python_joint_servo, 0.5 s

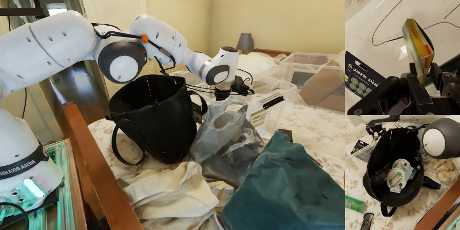R joints -11 71 16 -53 -4 129 -148, 821 -1 89, 15 18 -97, -56 -79 -23, 26. Camera 195 -548 545, 45 74 -51, 84 -54 -4
arm.servo_j([-0.197, 1.231, 0.281, -0.928, -0.078, 2.243, -2.582])
arm.gripper.move(0.026)

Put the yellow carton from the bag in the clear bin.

arm.servo_j([-0.210, 1.267, 0.301, -0.895, -0.109, 2.247, -2.571])
arm.gripper.move(0.050)
